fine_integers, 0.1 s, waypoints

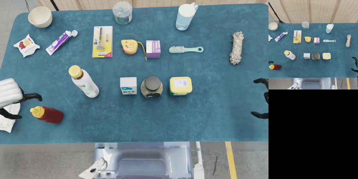R 310 -379 173, 37 54 -76, 89 2 45, 93, tips -33 75 127, -43 156 129, -41 81 83, -52 85 62, -65 76 51. L 278 382 171, -18 -26 -95, 67 -74 8, 76, tips -17 79 132, -8 144 146, 11 77 95, 23 85 78, 40 86 69. Camera 150 0 715, 33 4 -94, 1 -100 -4
30976,-37897,17322,-18728,-21899,-10656,9343,-3301,7494,12717,-4300,15605,12863,-4138,8127,8297,-5150,8471,6215,-6524,7592,5081,27759,38229,17093,27426,10370,-3897,7582,-1662,7886,13248,-839,14404,14560,1061,7672,9528,2335,8461,7759,3956,8620,6864

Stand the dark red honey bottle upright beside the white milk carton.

31014,-37856,17354,-18675,-21900,-10671,9669,-3279,7617,12661,-4315,15468,12894,-4138,8127,8296,-5149,8471,6214,-6524,7592,5081,27507,37740,15541,27623,9723,-3990,7518,-1660,7906,13234,-833,14379,14562,1061,7672,9527,2335,8461,7758,3956,8620,6863
